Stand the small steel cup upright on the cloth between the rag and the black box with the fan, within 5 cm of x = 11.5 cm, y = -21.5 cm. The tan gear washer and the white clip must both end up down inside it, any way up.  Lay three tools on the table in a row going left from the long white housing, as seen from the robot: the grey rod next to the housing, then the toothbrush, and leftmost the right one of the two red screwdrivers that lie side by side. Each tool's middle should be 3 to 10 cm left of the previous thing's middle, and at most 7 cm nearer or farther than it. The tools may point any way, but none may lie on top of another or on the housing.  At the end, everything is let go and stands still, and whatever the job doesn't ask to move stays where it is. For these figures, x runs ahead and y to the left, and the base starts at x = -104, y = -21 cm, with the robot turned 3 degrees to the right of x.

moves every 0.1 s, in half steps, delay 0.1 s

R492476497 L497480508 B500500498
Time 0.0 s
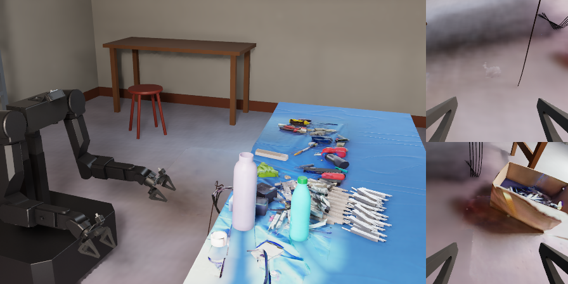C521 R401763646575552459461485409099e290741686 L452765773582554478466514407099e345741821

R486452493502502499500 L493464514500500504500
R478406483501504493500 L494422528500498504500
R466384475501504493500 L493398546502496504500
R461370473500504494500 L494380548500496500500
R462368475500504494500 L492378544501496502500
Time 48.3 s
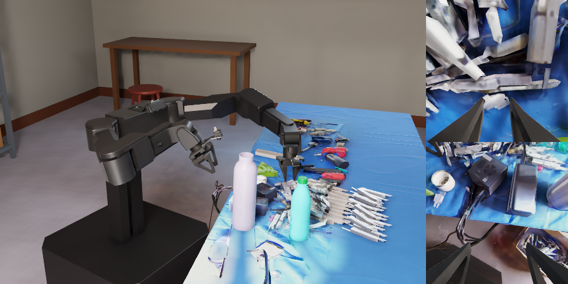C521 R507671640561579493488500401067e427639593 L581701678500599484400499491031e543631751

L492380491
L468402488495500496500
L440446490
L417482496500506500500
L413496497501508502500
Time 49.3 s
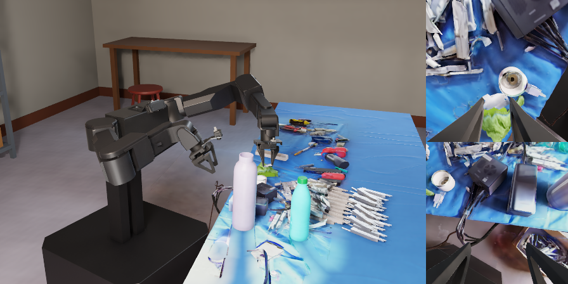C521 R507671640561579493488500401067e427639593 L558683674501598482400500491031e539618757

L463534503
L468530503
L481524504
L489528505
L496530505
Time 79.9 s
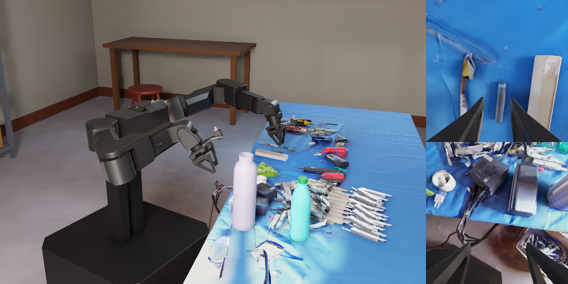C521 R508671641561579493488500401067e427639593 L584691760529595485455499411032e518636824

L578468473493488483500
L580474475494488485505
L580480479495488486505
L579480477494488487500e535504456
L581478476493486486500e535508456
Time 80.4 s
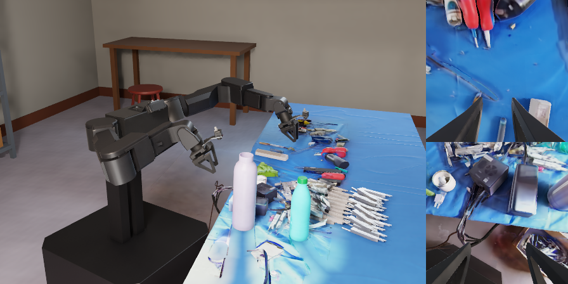C521 R508671641561579493488500401067e427639593 L601685754542589483462500407036e524633816

L582480478493486483500
L580478479494488485500
L578476476494488485505
L581480476495486486505
L578482476495488486500
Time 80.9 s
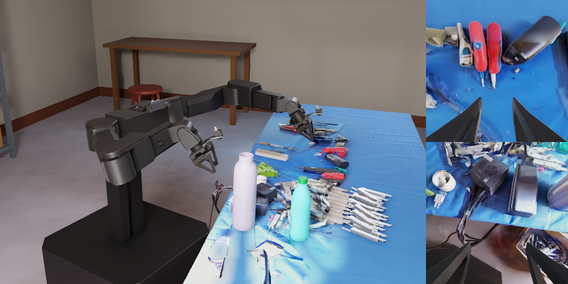C521 R508671641561579493488500401067e427639593 L618681749554583484471500404038e532633805

L573492479495490489500
L563502486496490491500
L556508493497490492500e522522458
L545506491497494495500e520522465
L535502491495494496500
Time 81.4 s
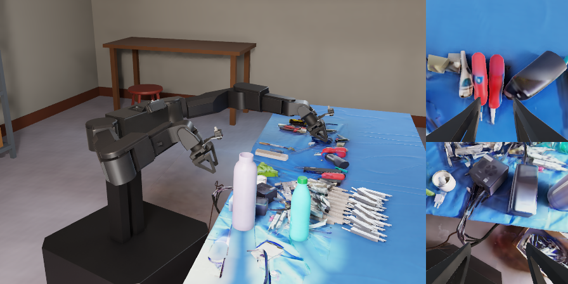C521 R508671641561579493488500401067e427639593 L633682745561578487477501403040e538635793

L527504494498496497500
L520506491
L517510493
L516508491
L516506491
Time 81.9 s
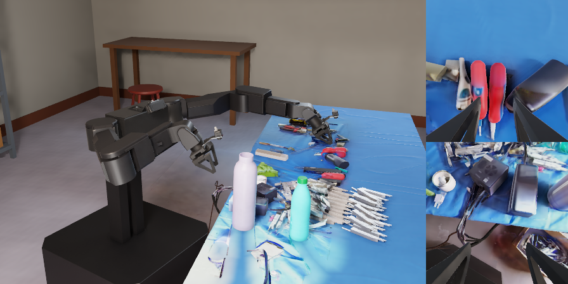C521 R508671641561579493488500401067e427639593 L637684745562577487479501402040e540637789

L515508490
L513506491
L509502492
L504498492
L504496492
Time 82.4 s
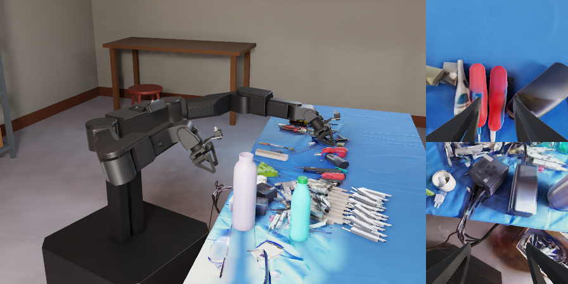C521 R508671641561579493488500401067e427639593 L639686745562577488479501402040e541638786

L503496491
L504496492
L503500493
L501500494
hold
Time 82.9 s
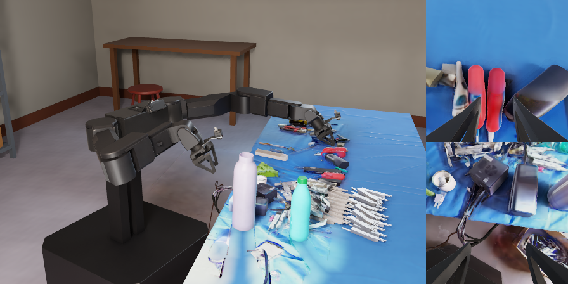C521 R508671641561579493488500401067e427639593 L640686744563577487479500402040e541638785

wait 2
L517508496
L532516493499502498500
L545528491
L544530497500500500500
L542526508
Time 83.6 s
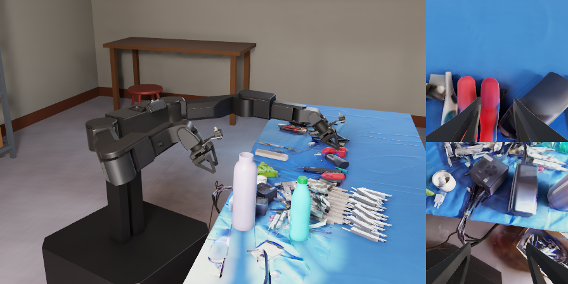C521 R508671641561579493488500401067e427639593 L645689740562576484475500403040e543640778

L529514517
L515514521500494500500
L506518515
L504524509
L501520504
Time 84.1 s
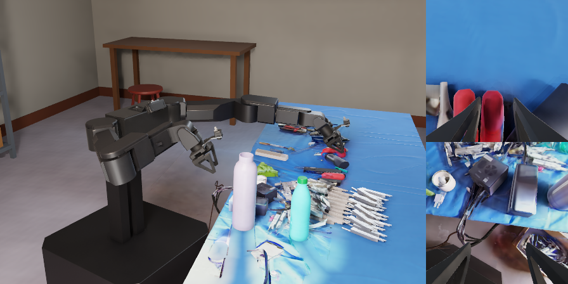C521 R508671641561579493488500401067e427639593 L650693741563576484476500403040e545643769

L500514500
L501512497
L499518498
L500520500
L498518501
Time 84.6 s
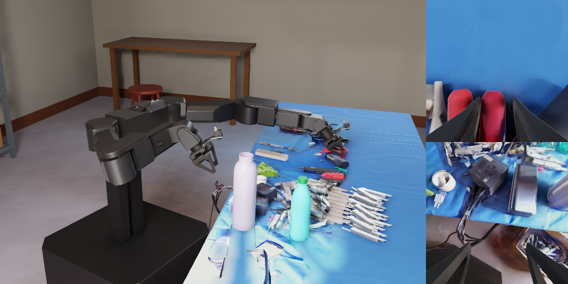C521 R508671641561579493488500401067e427639593 L650696740563576484476499403040e545645768

L498516504
L498514504
L496514505
L496514505
L498512504
L497512507
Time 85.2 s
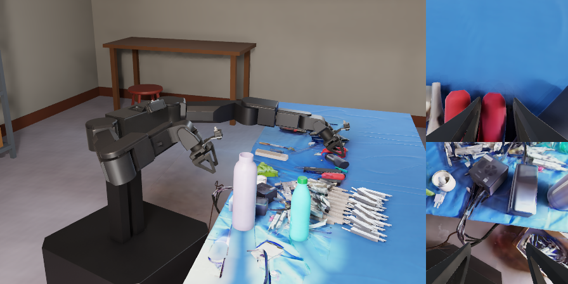C521 R508671641561579493488500401067e427639593 L650697740564575484476499403040e545646767

L497512507
L498512504
L497512507
L496512505501498502478
L498512504501500502478
L498506501501502502487
L498506504501500502488
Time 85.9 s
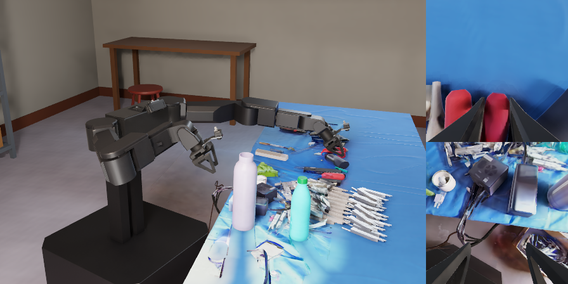C521 R508671641561579493488500401067e427639593 L650697740564576484477499403030e545646767

L497506502501500502488
L498506504501500502488
L498506504
L499506503
L498506504
L498506504
L499506503
L498506501
L498506501
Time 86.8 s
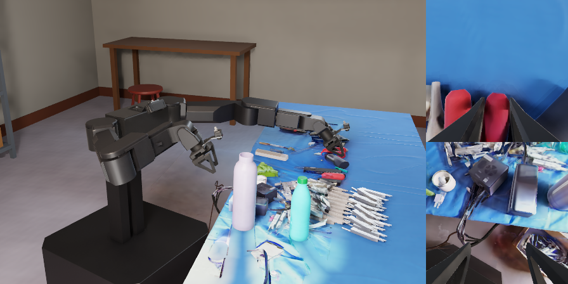C521 R508671641561579493488500401067e427639593 L650697740563576484476499403030e545646767

L498506501
L499506503
L498484501
L498462501
L495420506
L493382507
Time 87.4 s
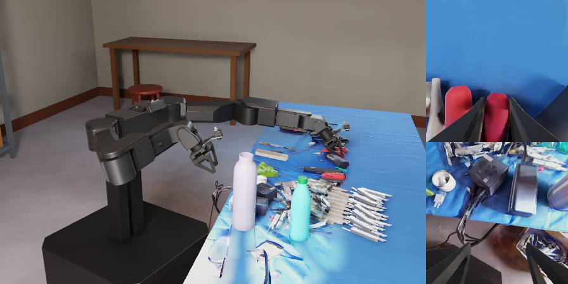C521 R508671641561579493488500401067e427639593 L649697740560578485477499403030e545645769

L479384529496506491490
L463422552496508491490
L446468559501512494490
L443480552502512496490e465502614
L442470535499514496490e461504602
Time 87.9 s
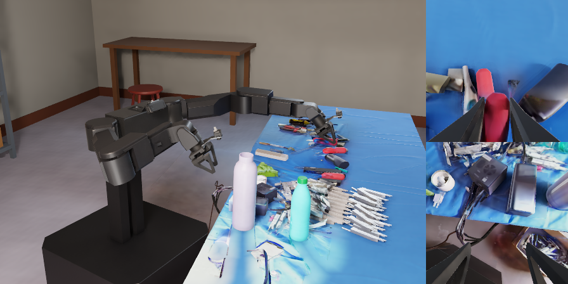C521 R507671640561579493487500401067e426639593 L640685750560578483472501404030e540638789

L444466529492514496490
L442480540497512495490
L444480549497510495490
L444476549498512494490
L445474548498512494490
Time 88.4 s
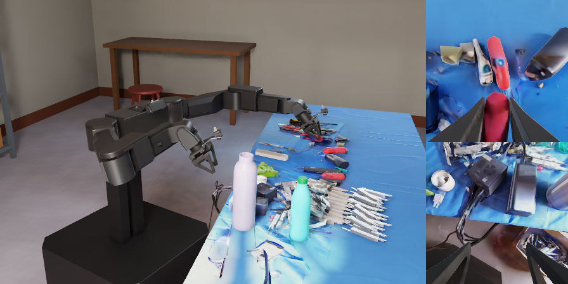C521 R507671640561579493487500401067e426639593 L626685760558578477463500407030e530640809

L444470546495510493490
L445466548495510493490
L445466548497510492490
L448466548496508491490
L447468546494508492490
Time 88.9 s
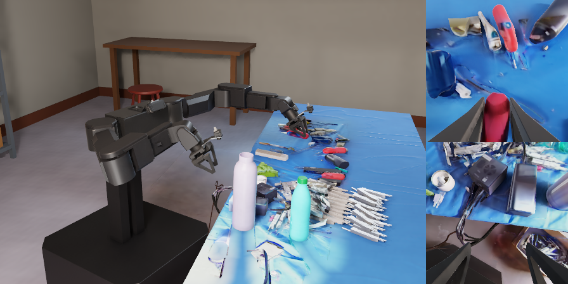C521 R507671640561579493487500401067e426639593 L612686772555579472455500411030e518641825

L450482547495508493490
L451494546495508493490
L462500536498506494490
L477518523
L491532508
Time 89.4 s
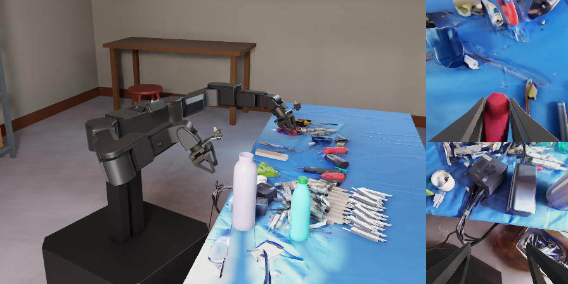C521 R507671640561579493488500401067e426639593 L601686782555577467449499414030e506643835

L492540503
L493530505
L496512505
L496510505
L499508506
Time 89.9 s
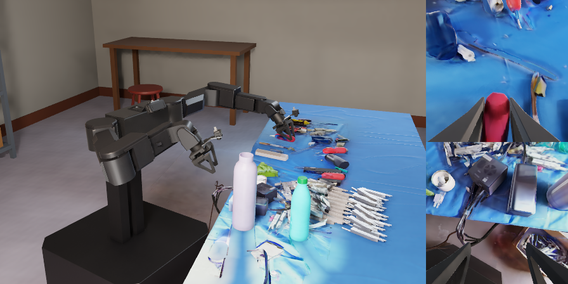C521 R507671640561579493488500401067e427639593 L600694782554577467448500414030e506643835

L497514507
L499512506
L499510506
L501508504
L501508504
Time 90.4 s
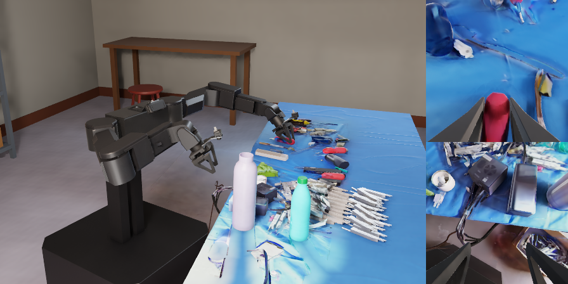C521 R507671640561579493488500401067e427639593 L600697783555577467448500414030e507643835

L501506504
L499506506
L498506504
L498506504
L496506505
L499506506
L499506506
L499506506
L496506505
L496506505500500500522
L498506504500500500522
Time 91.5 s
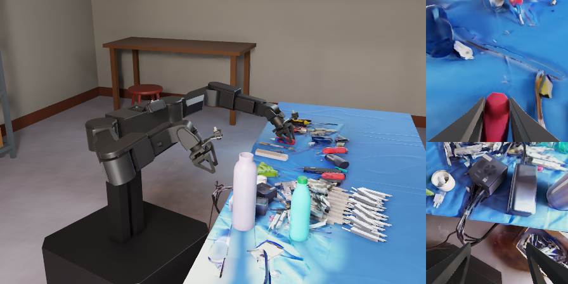C521 R507671640561579493488500401067e427639593 L600698782556576466448500414032e507643835

L499504506500500500518
L502492503
L502490503
L502492503
L503494501
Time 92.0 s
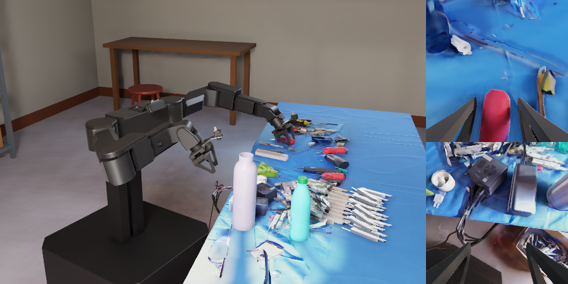C521 R507671640561579493488500401067e427639593 L599699783555577467448500415051e506643835

L503474498
L503454498
L494420495498498497505
L483400493499498498505
L451404482500498500513
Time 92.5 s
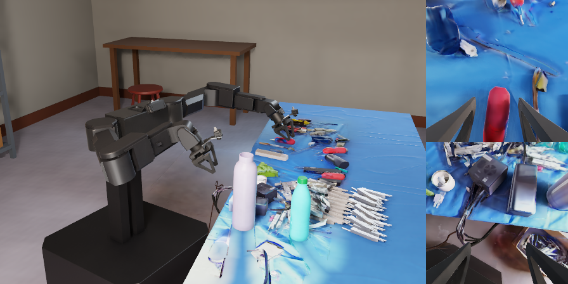C521 R507671640561579493488500401067e427639593 L598691784553579469449500414053e504643836

L430418476502496503511
L411430469505500507517
L412428468505500504512
L417428468504500502517
L415430469504500502512
